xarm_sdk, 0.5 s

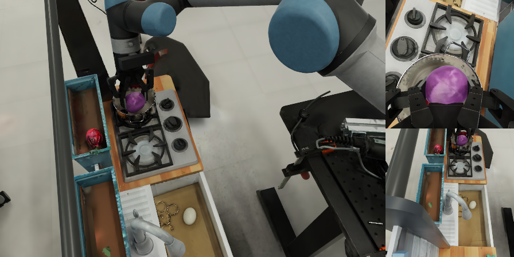R 694 -436 208, 7 43 -90, 94 27 20, 52. Camera 671 174 952, -14 -53 -84, -97 25 0
arm.set_servo_cartesian([694.2, -435.7, 207.8, 167.5, -22.5, 110.8])
arm.set_gripper_position(524)

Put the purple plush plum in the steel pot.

arm.set_servo_cartesian([695.1, -433.6, 210.4, 167.5, -22.5, 111.2])
arm.set_gripper_position(724)
